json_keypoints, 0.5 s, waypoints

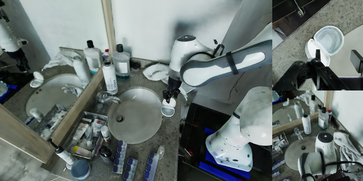R 322 -60 121, -5 4 -100, 48 87 1, 55. Camera 293 451 700, 30 -61 -73, -90 -44 0
{"arm": {"points": [327.8, -65.2, 241.0, 303.3, -93.1, 120.8, 339.8, -27.2, 121.7]}}

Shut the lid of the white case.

{"arm": {"points": [351.0, -172.6, 217.9, 285.2, -130.6, 112.2, 389.1, -103.9, 112.6]}}
